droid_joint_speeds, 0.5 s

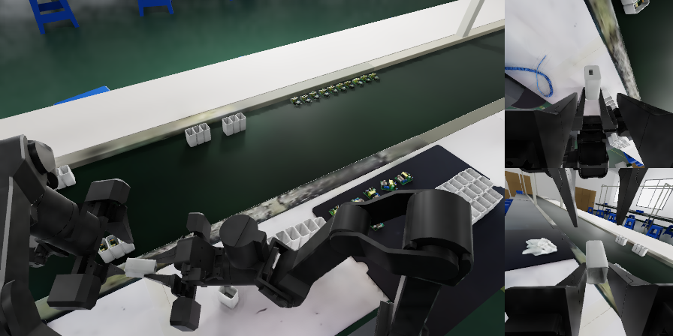R joints 38 100 28 62 -19 -12, 301 106 163, 53 83 -17, 84 -51 15, 21. L joints -1 100 92 -82 19 -57, 316 140 217, 1 -33 -94, 84 -51 19, 48. Camera -14 82 689, 61 -33 -72, -48 -88 0

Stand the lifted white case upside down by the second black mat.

[0.02, -0.01, -0.01, 0.11, 0.01, 0.01, 0.80, 0.00, 0.00, 0.00, 0.00, 0.00, -0.02, 0.44]
